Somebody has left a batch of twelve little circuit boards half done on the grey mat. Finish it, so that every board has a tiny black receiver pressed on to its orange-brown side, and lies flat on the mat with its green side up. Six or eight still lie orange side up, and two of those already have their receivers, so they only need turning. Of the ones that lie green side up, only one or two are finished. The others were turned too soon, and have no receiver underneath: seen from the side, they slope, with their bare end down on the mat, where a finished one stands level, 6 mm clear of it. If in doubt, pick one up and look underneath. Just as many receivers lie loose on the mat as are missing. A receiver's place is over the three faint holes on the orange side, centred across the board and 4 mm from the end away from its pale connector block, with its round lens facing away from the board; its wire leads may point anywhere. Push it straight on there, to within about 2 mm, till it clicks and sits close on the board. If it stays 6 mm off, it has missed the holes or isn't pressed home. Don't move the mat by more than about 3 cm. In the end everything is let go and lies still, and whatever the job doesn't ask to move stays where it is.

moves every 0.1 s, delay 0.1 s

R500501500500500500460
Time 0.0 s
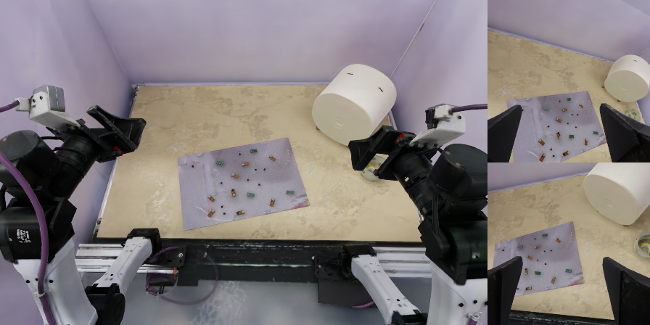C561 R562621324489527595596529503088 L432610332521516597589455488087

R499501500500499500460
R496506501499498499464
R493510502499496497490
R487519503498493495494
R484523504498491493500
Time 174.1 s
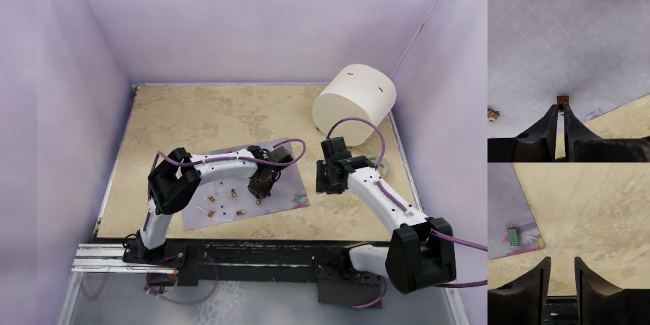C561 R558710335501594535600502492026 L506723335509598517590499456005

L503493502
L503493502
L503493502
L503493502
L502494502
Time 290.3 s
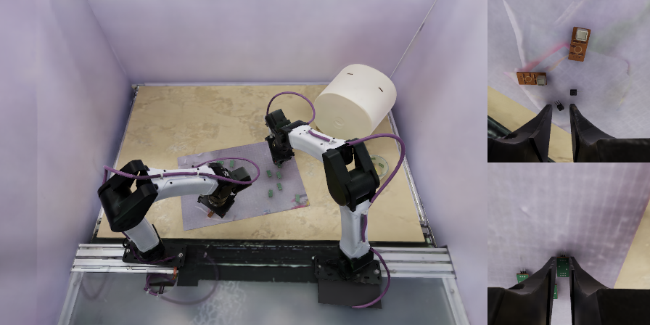C561 R523725372490594532597501526024 L472726322479597512557502582015

R499499500 L500500500500500500495
L500500500500500500495
L500500500500500500495
L500500500500500500495
L500500500500500500495
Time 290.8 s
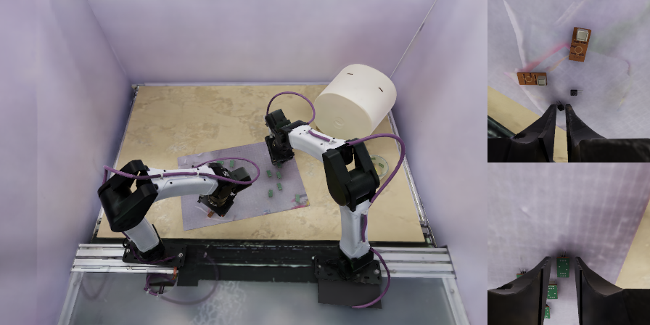C561 R523725372490594532597501526026 L472726322479597512557502582007

L500500500500500500495
L500500500500500500495
L500500500500500500495
L500499500500500500508
R500498500
R500495500 L500495500
R500491500 L500492500
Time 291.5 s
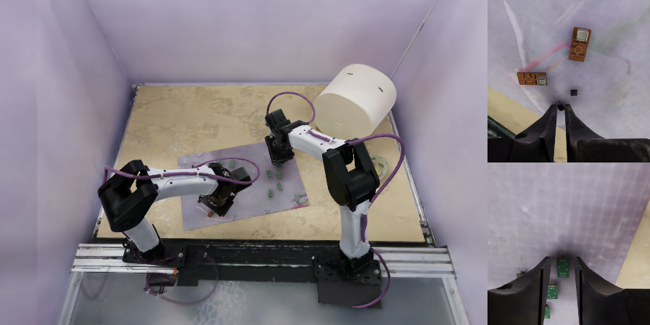C561 R523725372490594532597501526026 L472726322479597512557502582007

R500484500 L499485502500501500500
R500476501 L498478503
R499468502 L494472509501504499500
R499462503 L491467516502505497500
R500461501 L486470524503508496500
R500462500 L483474527504510496500
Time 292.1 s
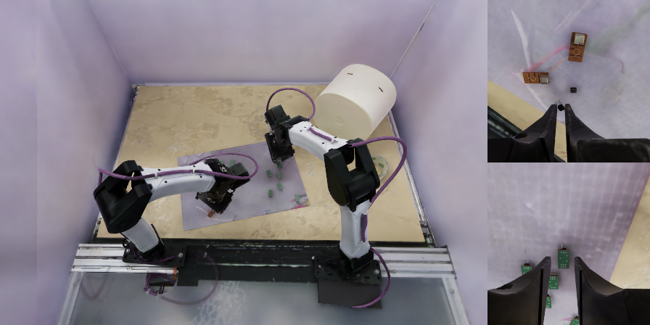C561 R523719372491595531596501526026 L469720325480597513559502581007

R501470499 L488481520503509497500
R501477498 L490488518503510497500
R501482498 L493493517503509496500
R501483499 L493496518504509496500
R500483501 L494499516504507496500
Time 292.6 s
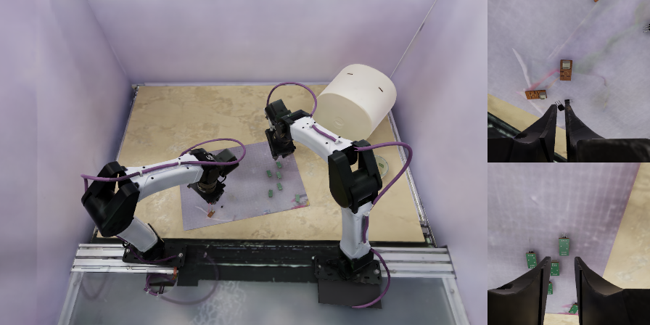C561 R523715372491595530596500526026 L464718332482597515566500576007

R499483502 L497500512504506496500
R499484502 L500501511504505496500
R499484502 L501499510504504496500
R499484503503500501500 L502500510504503496500
R499485503503500501500 L503501508504502496500
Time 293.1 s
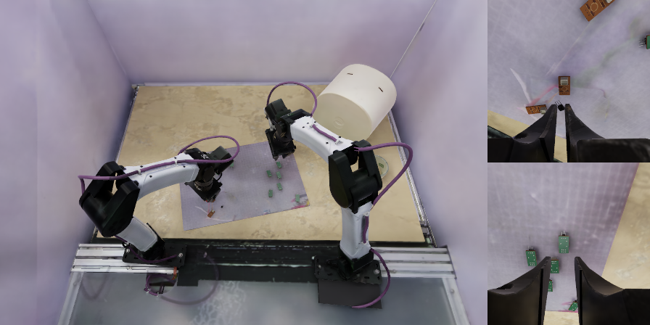C561 R523714372491595530596501526026 L462720333484597517570499572007

R499489502 L503500507503501496500
R500496500 L503500506503500497500
R501502499 L503499507503500497500
R501504499 L503498506502500497500
R500504499 L502498505502500497500
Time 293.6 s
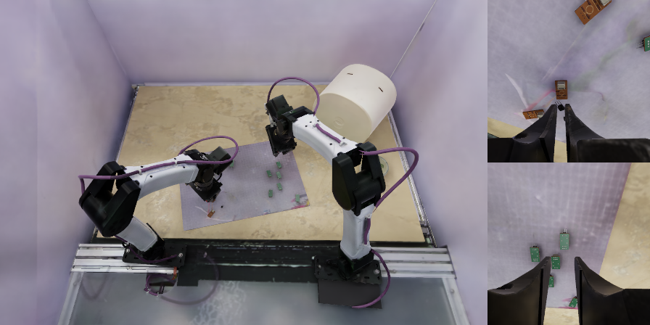C561 R523710372490594533597501526026 L462722334485597518570498571007

R500504499 L502497505502500498500
R500504499 L502497504
R500504499 L502497504
R500504500 L502497504
R500504500 L502497503
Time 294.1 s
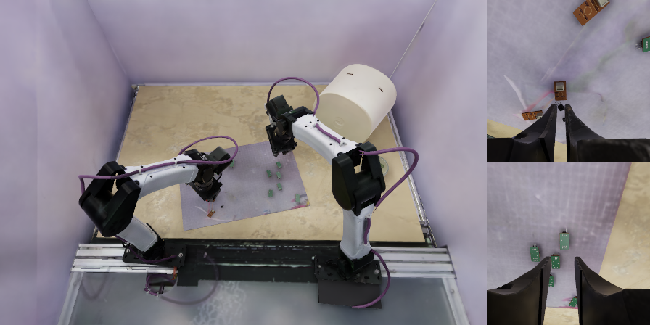C561 R523710372491594533596501526026 L462722335486597519570497571007

R500503500 L501497502
R500503500 L501498501
R500503500 L501498501
R500503500
R500503500
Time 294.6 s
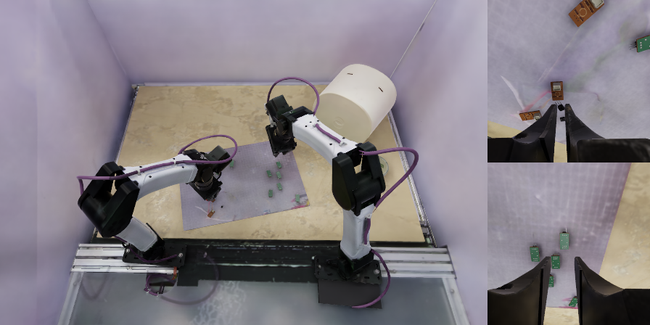C561 R523710372491594533596501526026 L463721335487597520570495571007

R500503500
R500503500
R500503500
R500503500
R500503500
R500503500
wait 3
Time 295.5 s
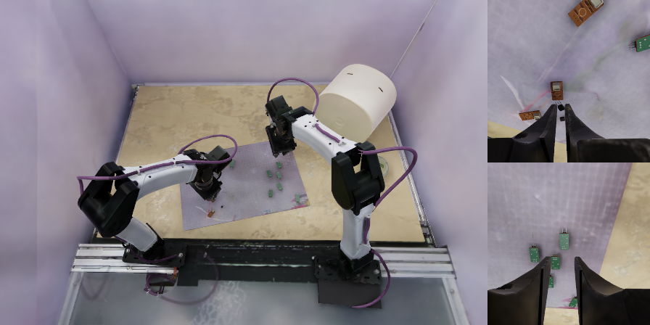C561 R523711372491594532596500526026 L463721335487597520570495571007

hold
L500500500500500500490
hold
L499502499499500500494
L499503499
L498505498498500501494
L498507497497500502494
